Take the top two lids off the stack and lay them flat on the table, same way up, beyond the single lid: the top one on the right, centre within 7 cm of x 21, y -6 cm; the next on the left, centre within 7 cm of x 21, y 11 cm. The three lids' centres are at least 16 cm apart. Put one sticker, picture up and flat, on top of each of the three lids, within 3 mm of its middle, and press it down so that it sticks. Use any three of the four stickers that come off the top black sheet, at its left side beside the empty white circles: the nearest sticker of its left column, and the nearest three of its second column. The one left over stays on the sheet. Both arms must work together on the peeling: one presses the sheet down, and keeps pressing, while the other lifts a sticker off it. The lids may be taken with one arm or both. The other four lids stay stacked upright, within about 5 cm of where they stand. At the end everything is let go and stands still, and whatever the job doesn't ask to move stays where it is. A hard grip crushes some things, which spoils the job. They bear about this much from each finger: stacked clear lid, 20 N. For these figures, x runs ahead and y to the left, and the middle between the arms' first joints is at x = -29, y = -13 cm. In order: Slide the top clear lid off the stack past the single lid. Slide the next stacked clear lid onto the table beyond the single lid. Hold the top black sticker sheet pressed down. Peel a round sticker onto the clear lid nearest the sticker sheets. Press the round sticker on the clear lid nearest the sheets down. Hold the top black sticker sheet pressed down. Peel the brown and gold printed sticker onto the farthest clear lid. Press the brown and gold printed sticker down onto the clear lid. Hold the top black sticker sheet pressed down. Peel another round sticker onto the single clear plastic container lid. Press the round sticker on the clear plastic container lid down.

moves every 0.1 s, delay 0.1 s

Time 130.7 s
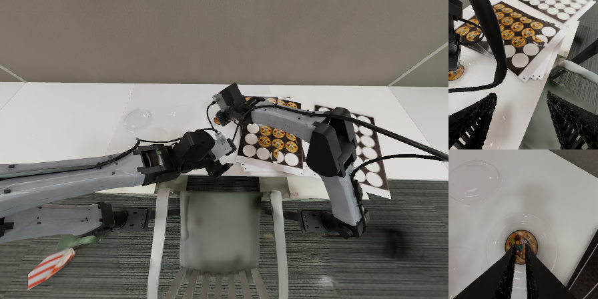C566 R497632352457576549574499567016 L504614292563569535550499413079

R501519501
R502523499
R503527497
R505528495
R505527495
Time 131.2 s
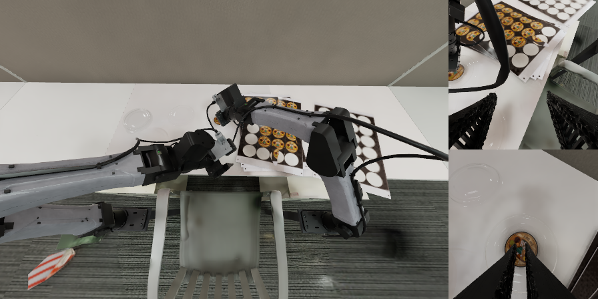C566 R496633353456575550574498567016 L504614292563569535550499413079

R504522496
R502517498
R501513499
R501513499
R502514499
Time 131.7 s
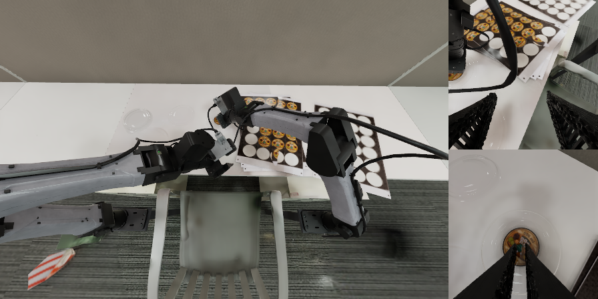C566 R497636352457575549574498567016 L504614292563569535550499413079

R502514499
R502514498
R501513497
R501511498
R500510498
